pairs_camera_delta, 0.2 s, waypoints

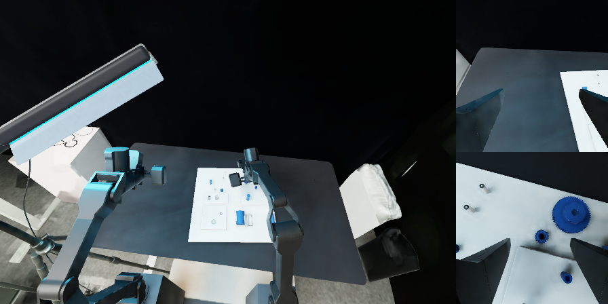R 93 130 947, -9 24 97, 97 -21 15, 67. L -297 62 704, 4 -17 98, 100 5 -3, 86. Camera 861, 1 -66 -75

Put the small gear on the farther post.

R: position x=+2 y=+0 z=+5 rotation rx=+0.5 ry=+0.6 rz=+2.1 grip=+1 | L: position x=+0 y=+0 z=+0 rotation rx=+0.1 ry=+0.0 rz=+0.0
